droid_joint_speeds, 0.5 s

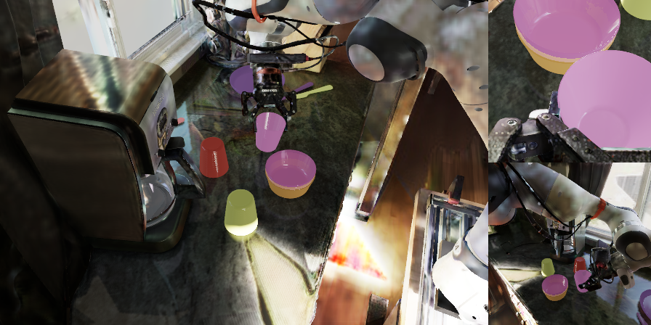R joints -2 44 -37 -83 43 72 12, 516 -144 81, -35 67 -65, 86 50 5, 74. Camera 279 547 684, 29 -65 -70, -91 -41 0

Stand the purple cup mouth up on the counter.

[-0.03, 0.05, 0.02, 0.03, 0.02, -0.01, -0.01, 0.61]
